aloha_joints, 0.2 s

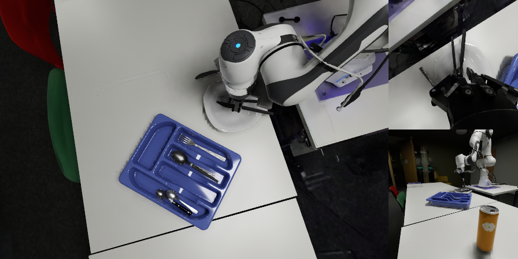R joints 18 8 -11 -146 9 141 30, 394 56 95, -22 4 -97, 50 86 -8, 22. Camera 626 272 817, -7 -21 -97, -96 26 1
[0.322, 0.136, -0.196, -2.540, 0.157, 2.456, 0.530, 0.25]

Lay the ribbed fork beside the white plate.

[0.399, 0.222, -0.168, -2.338, 0.106, 2.403, 0.795, 0.24]
